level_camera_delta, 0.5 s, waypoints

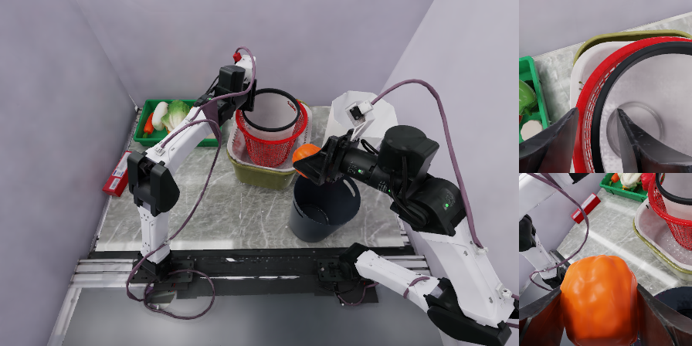R 116 440 302, -73 25 63, 66 45 59, 65. L -34 576 647, 28 41 87, 95 -1 -30, 41. Camera 864, 2 86 51, 100 -2 0

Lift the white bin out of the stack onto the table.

R500500500500500500460 L499498500499500500459
